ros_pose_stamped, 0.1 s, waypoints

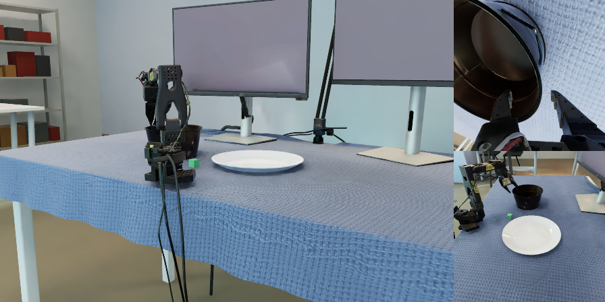R 157 193 93, 22 24 -94, -95 -17 -27, 38. Camera -716 -596 240, 83 53 -18, 54 -84 0
pose: {position: {x: 0.1570, y: 0.1935, z: 0.0928}, orientation: {x: -0.765, y: 0.622, z: -0.010, w: 0.166}}
gripper: {position: 0.0378}

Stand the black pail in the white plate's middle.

pose: {position: {x: 0.1660, y: 0.1928, z: 0.0739}, orientation: {x: -0.764, y: 0.624, z: -0.012, w: 0.165}}
gripper: {position: 0.0391}
